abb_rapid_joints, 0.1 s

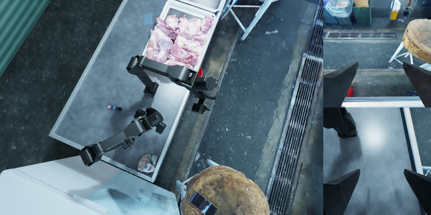R joints 53 57 43 -55 -11 -26, 102 8 124, 6 41 -91, 99 -15 0, 86. L joints -1 72 81 -49 0 0, 355 183 310, 75 0 -66, -1 -100 0, 86. Camera 197 -86 1082, -8 18 -98, 92 39 0
T_ROB_R: MoveAbsJ [53.1,56.7,43.3,-54.6,-11.3,-26.0], vmax, fine, tool0;
T_ROB_R: g_MoveTo 85.5;
T_ROB_L: MoveAbsJ [-0.9,72.3,80.6,-49.3,-0.2,0.0], vmax, fine, tool0;
T_ROB_L: g_MoveTo 86.0;

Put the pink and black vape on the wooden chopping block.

T_ROB_R: MoveAbsJ [64.4,60.6,44.0,-53.7,-14.0,-33.8], vmax, fine, tool0;
T_ROB_R: g_MoveTo 86.0;
